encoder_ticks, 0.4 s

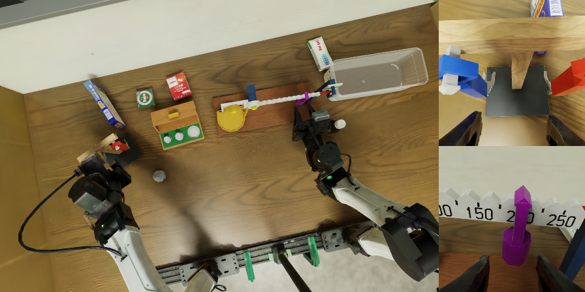R joints 20 101 36 54 21 1, 451 -156 162, 98 -3 -19, -3 -100 2, 37. L joints 30 97 68 -17 8 7, 409 468 164, 65 24 -72, 35 -94 0, 45. Camera 330 135 935, 9 -1 -100, -22 -97 -1
2273,3195,2458,2664,2284,2062,37,2390,3153,2827,1850,2134,2127,45

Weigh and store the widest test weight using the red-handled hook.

2288,3064,2335,2654,2235,2053,37,2275,3148,2810,1863,2046,2031,46
